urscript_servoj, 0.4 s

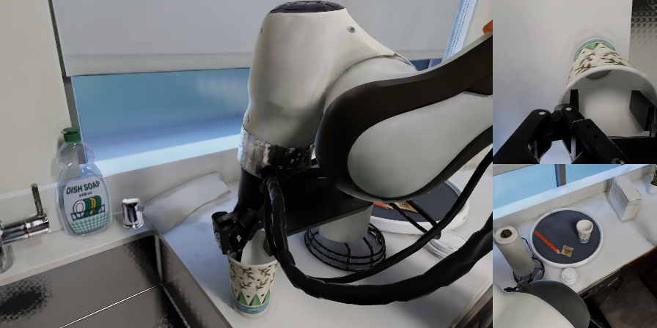R joints 14 13 27 -120 -20 140 47, 482 383 98, 18 2 -98, -13 99 0, 52. Camera 140 548 416, 84 -36 -41, -38 -92 5
servoj([0.2368, 0.2299, 0.4745, -2.0880, -0.3561, 2.4353, 0.8129])
rq_move(97)

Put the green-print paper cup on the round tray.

servoj([0.1845, 0.1647, 0.4730, -1.9827, -0.2406, 2.2818, 0.6327])
